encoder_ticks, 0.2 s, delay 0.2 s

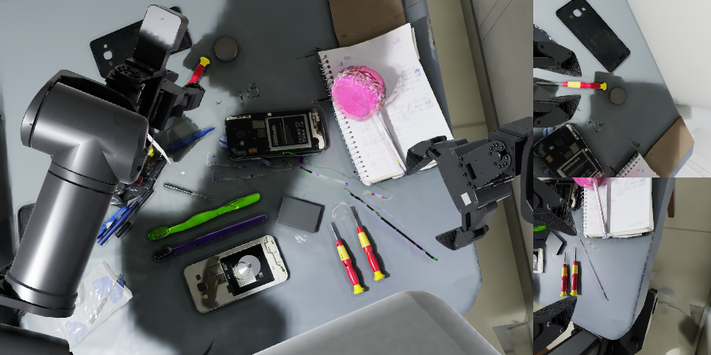R joints -94 -63 128 -122 155 -28 -35, 312 -202 82, -7 30 -95, -97 -24 0, 92. L joints -33 19 -31 -88 17 73 -15, 551 111 60, 42 -29 -86, -58 -82 0, 27. Camera 155 42 1146, 21 -3 -98, -14 -99 0
975,1333,3508,664,3816,1732,1650,92,1677,2263,1699,1043,2243,2878,1881,27

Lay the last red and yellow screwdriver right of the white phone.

974,1333,3509,665,3816,1732,1650,92,1633,2234,1645,1198,2220,2760,1849,26
